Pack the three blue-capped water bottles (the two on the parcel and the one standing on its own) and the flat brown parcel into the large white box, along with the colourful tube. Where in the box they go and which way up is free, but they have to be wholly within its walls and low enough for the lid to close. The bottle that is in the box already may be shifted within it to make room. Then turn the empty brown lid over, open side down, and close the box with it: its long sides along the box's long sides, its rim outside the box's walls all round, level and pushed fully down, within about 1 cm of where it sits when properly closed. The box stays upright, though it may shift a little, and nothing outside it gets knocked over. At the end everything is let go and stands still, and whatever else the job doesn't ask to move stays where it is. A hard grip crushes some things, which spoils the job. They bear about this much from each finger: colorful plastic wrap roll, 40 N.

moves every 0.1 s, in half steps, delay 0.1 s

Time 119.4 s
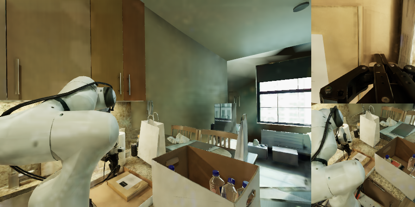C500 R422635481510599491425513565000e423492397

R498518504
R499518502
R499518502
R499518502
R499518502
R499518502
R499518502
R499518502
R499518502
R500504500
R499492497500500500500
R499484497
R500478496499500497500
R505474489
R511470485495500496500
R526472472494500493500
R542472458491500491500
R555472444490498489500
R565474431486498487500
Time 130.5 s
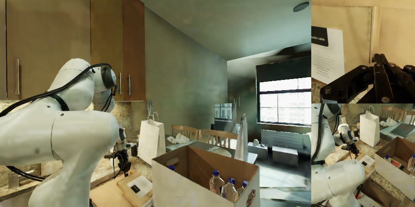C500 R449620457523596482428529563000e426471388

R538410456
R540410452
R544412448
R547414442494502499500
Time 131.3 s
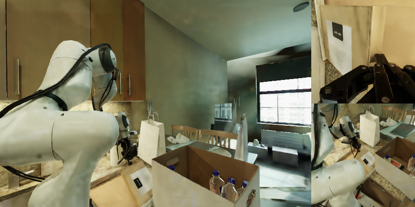C500 R458596451523596482428529563000e432455374

R560434427497500505500
R561440425502500510500
R565444422505500513500
R565448422509500515500
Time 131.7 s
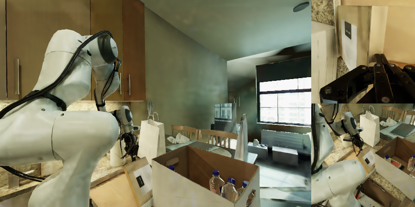C500 R465587444521596483428527563000e437448365

R567456423512500517500
R566462425514500517500
R563470426514500517500
R561476429514500517500
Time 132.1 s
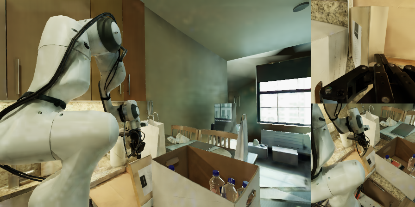C500 R475580435514598488426518565000e444442354

R554482435514500517500
R549486441514500517500
R541492449515500516500
R536494455513502515500
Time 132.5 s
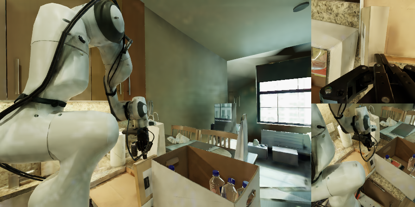C500 R483577427507599493425510565000e449438345

R529496461511502514500
R527496466512502512500
R515498478508502510500
R506498487507502508500
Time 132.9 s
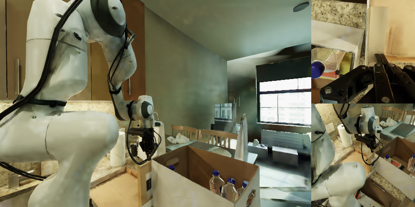C500 R489577422503600497424505565000e451437340

R498498495506502505500
R496498500506502505500
R496486500505502504500
R496474500505502504500
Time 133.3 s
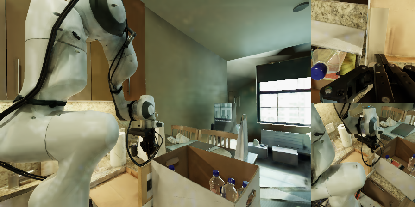C500 R489577421502600498424503565000e452437338

R498466499
R500460500
R500462496
R501466489
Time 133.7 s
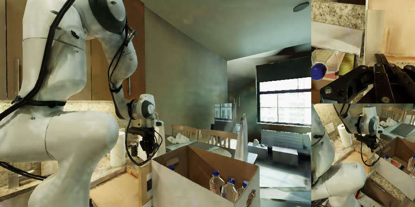C500 R488575421501600499424501566000e452437336

R497478479
R494486471
R492490470
R494490475
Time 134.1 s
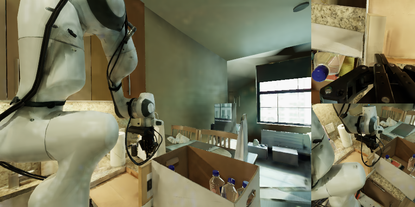C500 R486574418500600498424501564000e453436332

R495488482503504499540
R497488488504504500540
R499488488504506500540
R498490490505506498534
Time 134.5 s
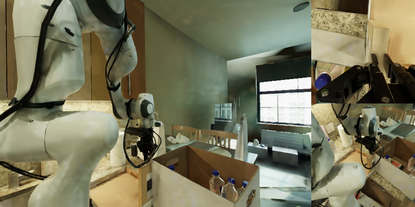C500 R485575414499600498423501564022e453436329

R500490491505506498524
R502490496506506496515
R504488502506506496506
R506486505506504496500
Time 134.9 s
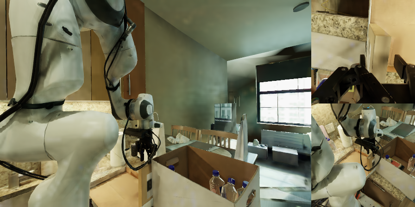C500 R484576412499600498424500564046e453436327

R507484508503504497500
R508484510503506497500
R507486508503504497500
R506490507
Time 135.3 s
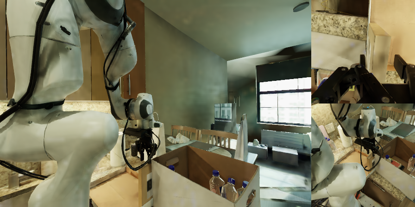C500 R484575412499600499424500565046e454436326

R505494504
hold
hold
hold
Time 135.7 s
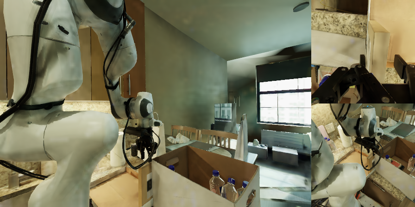C500 R485574413500600500425500566046e453436326

hold
R499516502
R498530504
R498530504
R497538503
R494538504
R491538505
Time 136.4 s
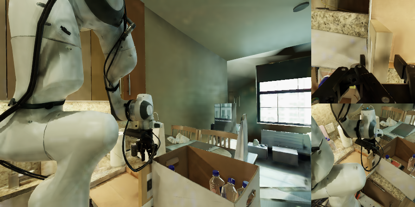C500 R485577413501600500425501566046e453436329

R489536506
R489528506
R489526504
R491526505
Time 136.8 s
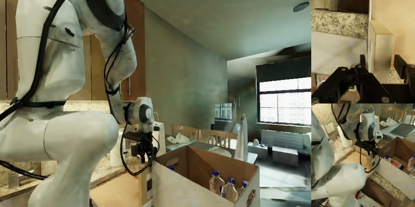C500 R485580413501600500426501567046e453436333

R491526505
R491524505
R492520503
R492516503
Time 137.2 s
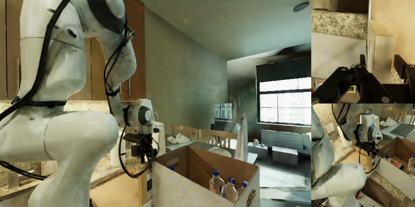C500 R485583413501600500426501567046e452436335

R494512504501496503460
R494510504501496503460
R492508503501496503460
R493508501500496504467
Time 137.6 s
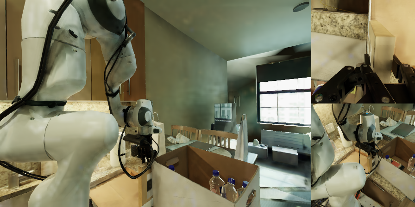C500 R484583414501600500426501567025e452437336

R494508499501498503476
R496508500499498502476
R496508498499500502476
R496508498
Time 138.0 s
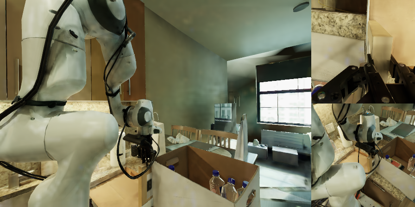C500 R484583414500600501425499566024e452437336

R499508497
R499508497
R499508497
R499508497
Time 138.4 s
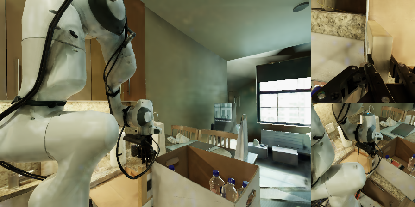C500 R484583414499600501425499566024e452437335

R499508497
R499508497
R499508497
R499508497
R499508497
R499508497
R500508496
R500508496
R500508496
R500508496
R500508496
R500508496
R498486499
R496464500
R491422505
R488382508
R488344512
R493322510
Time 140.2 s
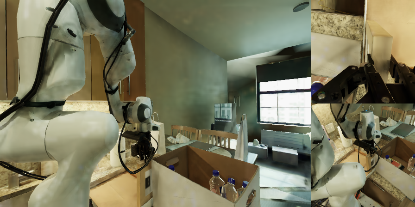C500 R480575416498600499424499564024e453436329

R504358500502504496490
R511358494501506494490
R513358491499506493490
R512344492497506492490
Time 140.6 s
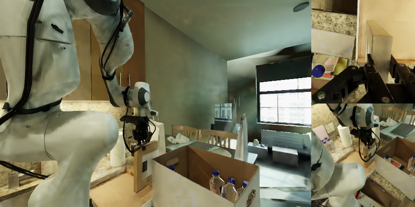C500 R478557418497600501423497564024e454436314

R515330496499506493490
R516322494499508493490
R519322493497508492490
R517330492497510492490
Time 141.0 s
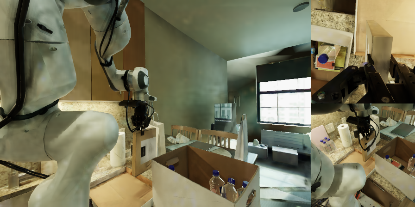C500 R476535419497600501422497563024e453437306

R514338493497510492490
R515366491496510494490
R513392491496510494490
R514426489495510496490
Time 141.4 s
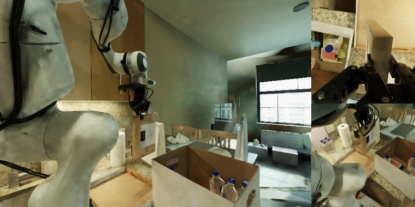C500 R476518420498600501422497562024e453438302

R515452487497510497490
R516468485497510497490
R516474485495510496490
R516474485495510496490
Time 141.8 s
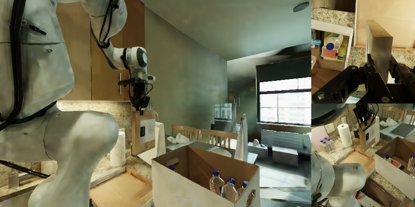C500 R476514421498600501422497562024e453438302

R517474486496510494490
R517476488498510495490
R515482491500506496490
R510490493
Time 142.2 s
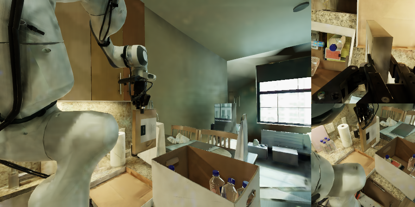C500 R477511419498600500424499566024e452438302

R507498494
R503502497
hold
hold
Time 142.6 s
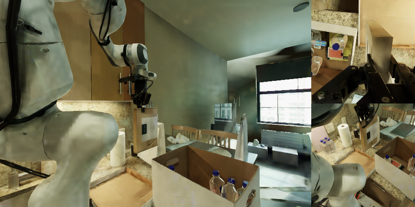C500 R478510419500600500425500566024e452438301

hold
hold
hold
R498504499
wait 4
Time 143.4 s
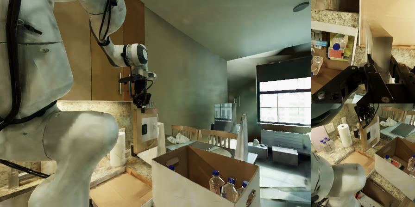C500 R478511419500600500425500566024e452438301

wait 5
R518500504500492500490
R534500507501484498490
R564500510501470498490
R585500515500460500490
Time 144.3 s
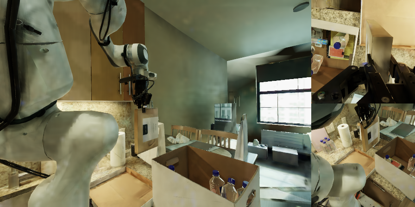C500 R481511418501600500421501562024e452438301

R574498517500464500490
R578496521498462499490
R583494525498458499490
R572494526496464498490
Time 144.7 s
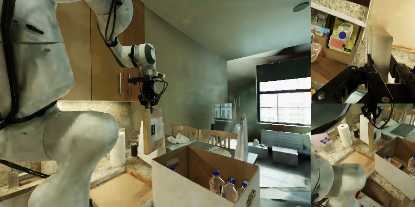C500 R492512418501600501411500546024e454438303

R582494527496460498490
R590494529497456497490
R578492527499462497490
R586492529499462497490
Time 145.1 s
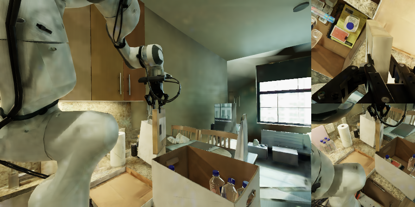C500 R503512419501600501404500529024e456437307

R590492529497458497490
R578490527497464497490
R584492528497462497490
R590492529499458497490
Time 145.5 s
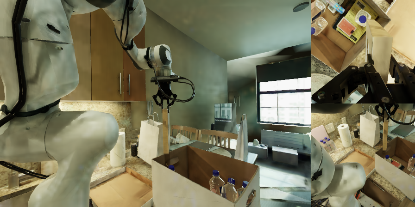C500 R514512420502600501401502511024e457437313

R577492529499464497490
R583490530498462499490
R587490531500458500490
R575488533500464500490
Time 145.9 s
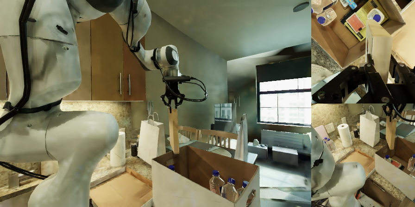C500 R525512421503600501400503492024e458436319

R584490532499462497490
R590488535499456497490
R577488533499462497490
R586488533500462496490
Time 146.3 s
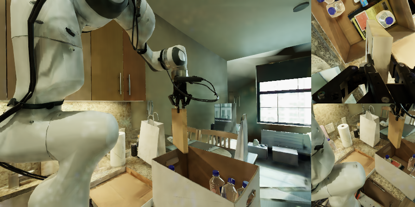C500 R536512422502600502404503473024e458437328

R592488534500458496490
R581488531500464496490
R592490529498462495490
R597490527498458495490
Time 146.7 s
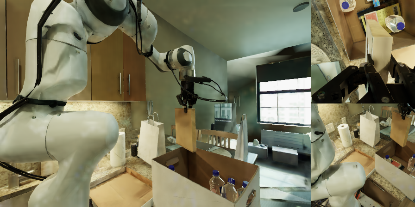C500 R546512424502600503410504457024e458438338

R579490525497466497490
R575508524495468496490
R568526525495468497490
R550552525496474500490
